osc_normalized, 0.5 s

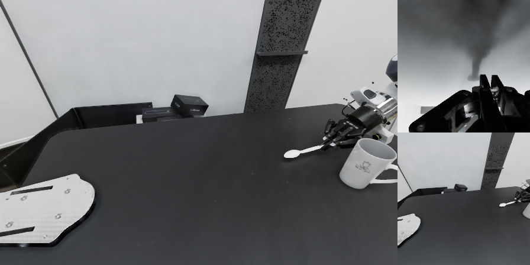R 634 -82 41, -2 77 -64, -100 0 3, 10. Camera 271 448 463, 76 -21 -61, -25 -97 2

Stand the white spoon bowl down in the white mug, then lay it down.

[0.000, 0.000, -0.065, 0.000, 0.000, 0.000, 1.00]
